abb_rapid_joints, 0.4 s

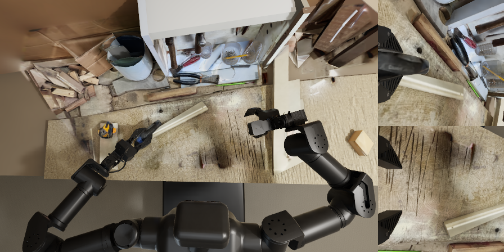R joints -46 -71 37 -127 -11 36 87, 399 -209 181, 1 36 -93, 96 26 11, 70. L joints 99 71 68 -135 55 9 -8, 362 272 84, 63 -48 -61, -67 -74 -11, 36. Camera 278 -17 1201, 11 7 -99, 1 -100 -7
T_ROB_R: MoveAbsJ [-46.4,-70.8,37.4,-127.2,-10.6,36.2,86.7], vmax, fine, tool0;
T_ROB_R: g_MoveTo 70.1;
T_ROB_L: MoveAbsJ [99.1,70.7,68.0,-134.9,54.7,9.0,-7.7], vmax, fine, tool0;
T_ROB_L: g_MoveTo 36.0;

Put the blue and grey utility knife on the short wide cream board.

T_ROB_R: g_MoveTo 70.3;
T_ROB_L: MoveAbsJ [85.5,47.9,62.7,-123.6,50.0,6.4,-29.0], vmax, fine, tool0;
T_ROB_L: g_MoveTo 0.4;
